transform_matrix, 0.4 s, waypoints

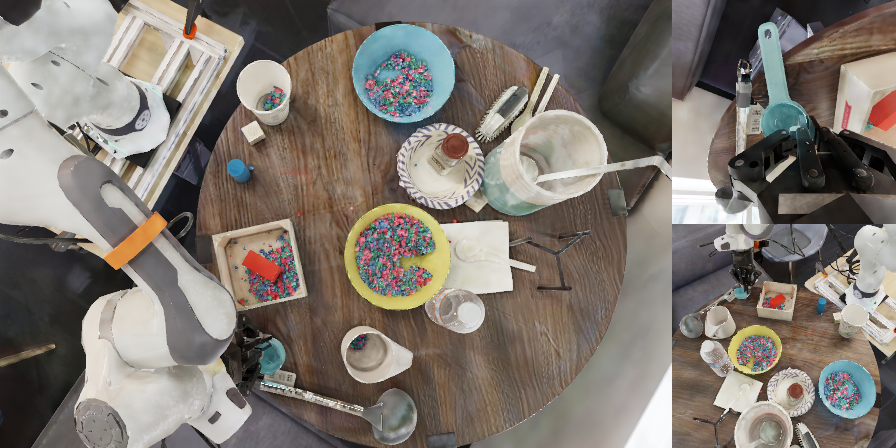R 494 -247 46, 24 30 -92, -50 86 15, 5. Camera 557 -102 919, -5 10 -99, 88 47 0
matrix: -0.833 -0.497 0.244 0.494 -0.422 0.855 0.300 -0.247 -0.358 0.147 -0.922 0.046; gripper: 0.005

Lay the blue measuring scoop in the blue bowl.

matrix: -0.851 -0.484 0.205 0.478 -0.424 0.862 0.277 -0.168 -0.311 0.149 -0.939 0.146; gripper: 0.000
